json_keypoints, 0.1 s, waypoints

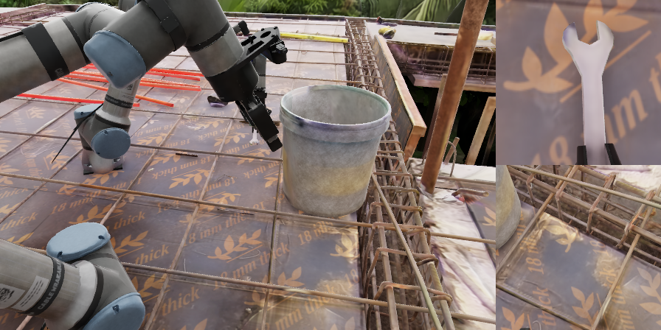R 377 -402 416, 48 1 -88, 0 -100 -1, 88. L 604 329 58, -14 -34 -93, -93 36 1, 15. Camera 156 -966 728, 26 81 -52, 95 -31 0
{"right": {"points": [320.5, -402.9, 521.8, 377.5, -347.8, 416.9, 377.5, -455.4, 415.6]}, "left": {"points": [620.9, 368.9, 169.6, 587.9, 334.9, 58.0, 620.8, 322.3, 57.7]}}

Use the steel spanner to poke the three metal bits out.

{"right": {"points": [320.5, -402.9, 521.9, 377.5, -347.8, 417.0, 377.5, -455.4, 415.6]}, "left": {"points": [621.0, 368.6, 175.1, 596.2, 332.9, 62.9, 614.9, 325.6, 62.8]}}
